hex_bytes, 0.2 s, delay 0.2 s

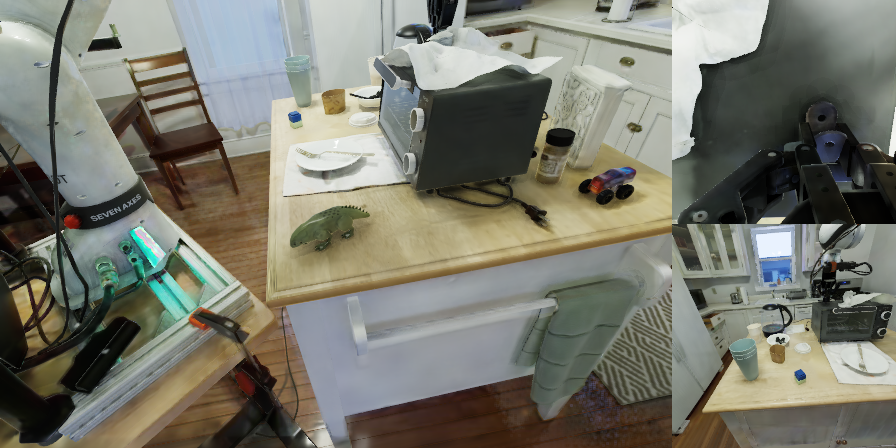R 224 164 866, 1 100 0, -9 0 100, 21. Camera 396, -7 62 78, 99 11 0

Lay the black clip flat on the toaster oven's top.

8048037FC800800800FFF
